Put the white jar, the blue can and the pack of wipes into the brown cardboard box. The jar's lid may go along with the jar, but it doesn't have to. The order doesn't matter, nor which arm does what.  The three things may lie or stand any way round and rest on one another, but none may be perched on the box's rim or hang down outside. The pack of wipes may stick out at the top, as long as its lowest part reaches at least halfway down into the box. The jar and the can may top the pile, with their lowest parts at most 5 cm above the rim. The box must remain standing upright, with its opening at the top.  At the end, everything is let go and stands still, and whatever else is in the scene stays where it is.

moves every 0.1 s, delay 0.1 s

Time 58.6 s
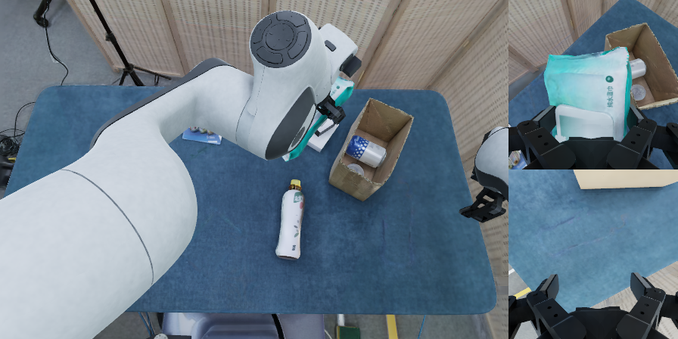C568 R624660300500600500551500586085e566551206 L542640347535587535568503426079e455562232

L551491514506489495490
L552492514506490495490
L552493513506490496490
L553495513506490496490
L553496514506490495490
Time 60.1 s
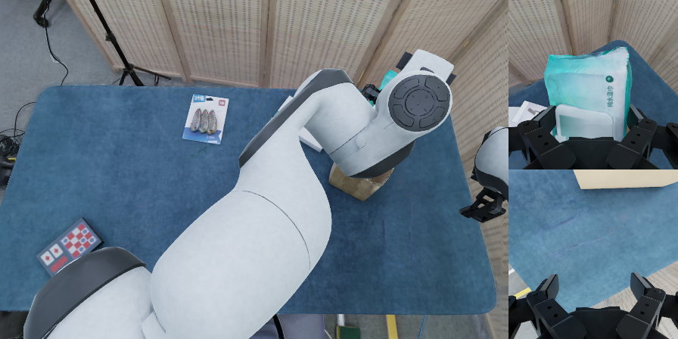C568 R624660300500600500551500586085e566551206 L585646349535578551583499444079e480581238

L517495509506495498490
L517495508505496498490
L516495508505496498490
L516494507505496498490
L515494507506496498490
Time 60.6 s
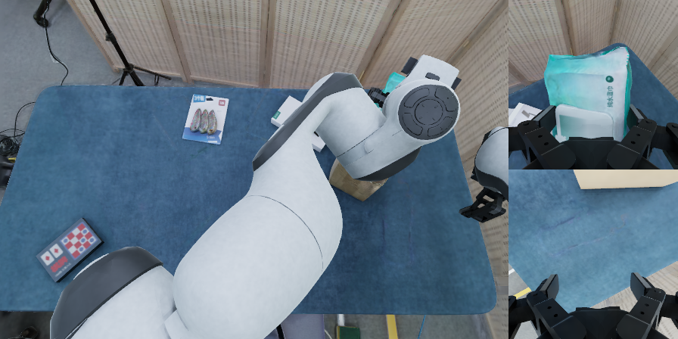C568 R624660300500600500551500586085e566551206 L589648349535577553585498447079e483585239

L513493507505497499490
L510491506505498499490
L508490507505498499490
L506489507505498499490
L506489506505498499490
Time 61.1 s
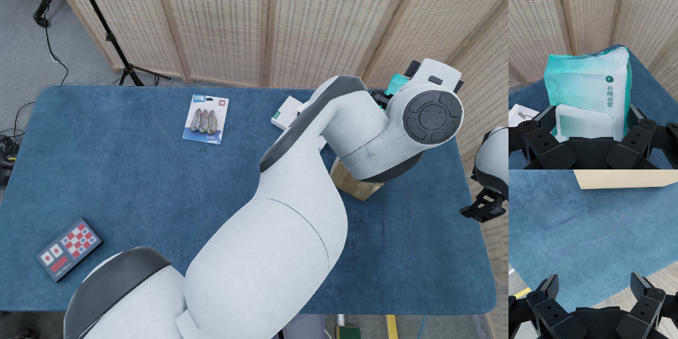C568 R624660300500600500551500586085e566551206 L591649350535577554585498447079e484587239

L506489506504498499490
L506491504503498499490
L505494502
L502498501
hold
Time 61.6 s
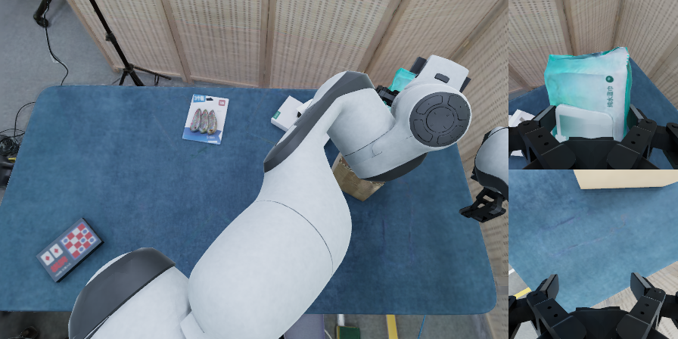C568 R624660300500600500551500586085e566551206 L592646351535574557586499449079e485588239

L499501501
L498501501
hold
hold
hold
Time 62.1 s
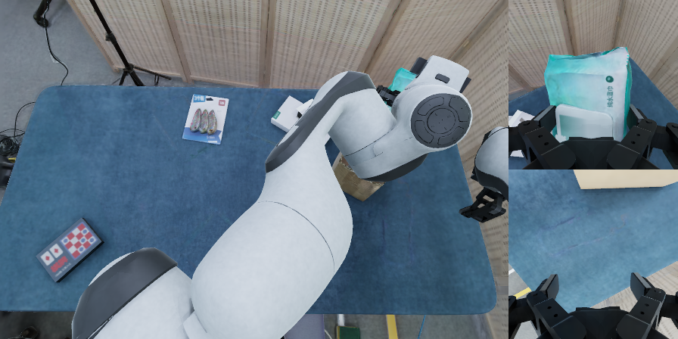C568 R624660300500600500551500586085e566551206 L592647351535574558586499449079e486589239

hold
L499515499
L499529499
L499543499
L500551499
L500553499
L500550498
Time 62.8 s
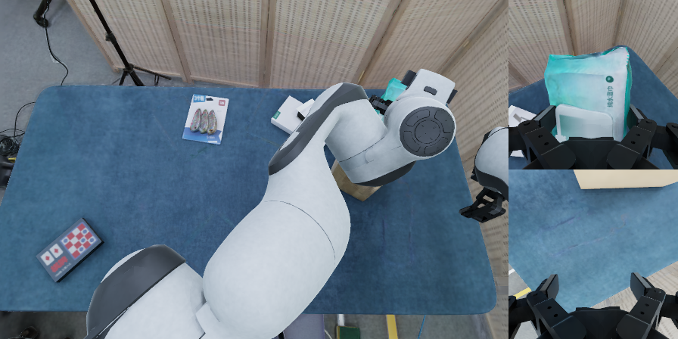C568 R624660300500600500551500586085e566551206 L592658352534575557586499449079e487592240

L500534498
L500527497
L499522498
L499519498
L499518498
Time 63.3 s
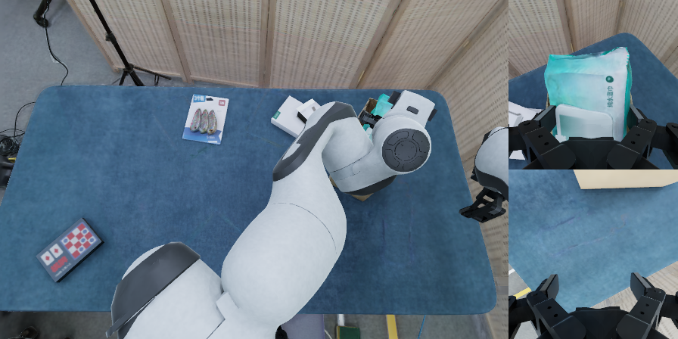C568 R624660300500600500551500586085e566551206 L593672351534575557586499449079e490599242

L499516498
L499514498
L499511499
L500510499
L500509499
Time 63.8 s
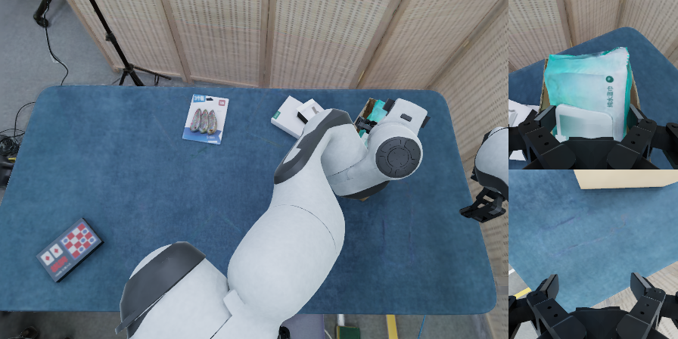C568 R624660300500600500551500586085e566551206 L592678351534575557586499449079e491602242

L500509499
L500508499
L500505500
L500503500
hold
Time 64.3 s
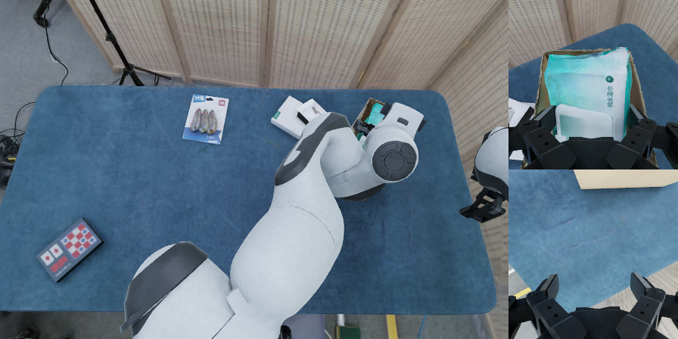C568 R624660300500600500551500586085e566551206 L592681351534575557586499449079e492603242

hold
L501499500501500499514
L501499500501500499506
L500500500501500500506
hold
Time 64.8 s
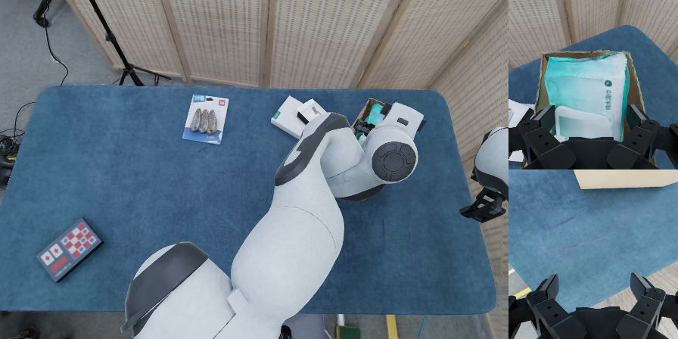C568 R624660300500600500551500586085e566551206 L593680351535574557586499449084e492603242

L498505498
L498506497
L498507498
L497506498
L497505498
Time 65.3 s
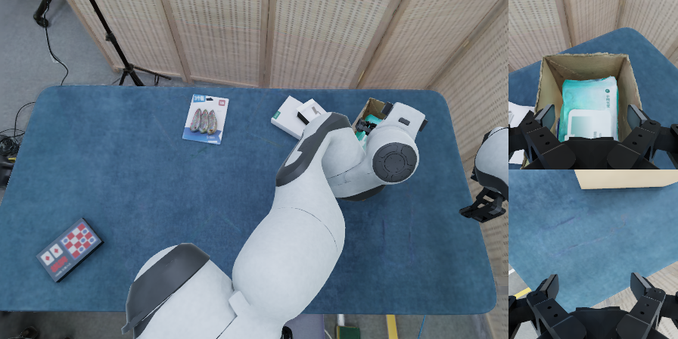C568 R624660300500600500551500586085e566551206 L593680351535574558586500449085e492603242

L498503499
L498501499
hold
hold
hold
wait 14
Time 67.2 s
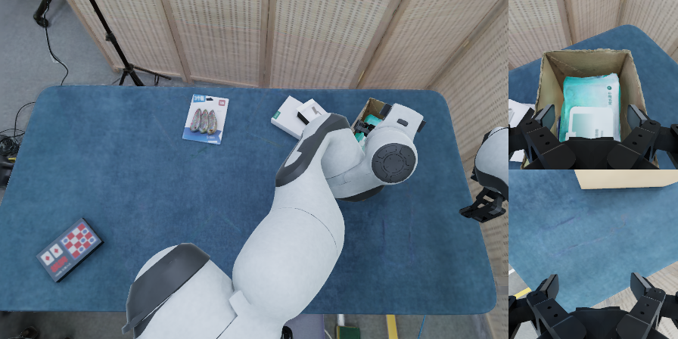C568 R624660300500600500551500586085e566551206 L592681351534574557586500449085e492603242

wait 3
L500491500
L501482500
L498464497
L495449494
L484444483
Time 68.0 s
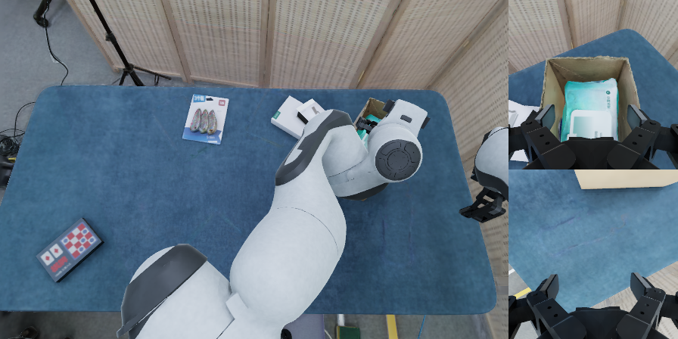C568 R624660300500600500551500586085e566551206 L592675351534574558586499450085e491599241

L473445473
L464452466
L460458461
L465471466500503502500
L473483473500503501500
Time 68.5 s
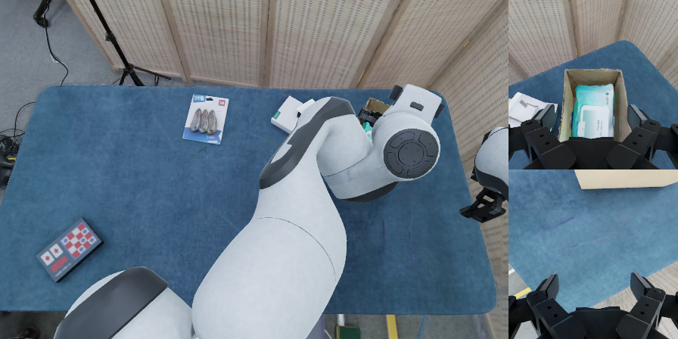C568 R624660300500600500551500586085e566551206 L585656344533574558587499451085e485582233

L481492480
L487497487502503500500
L492498491503503500500
L495496494503502500500
L496494494503502499500
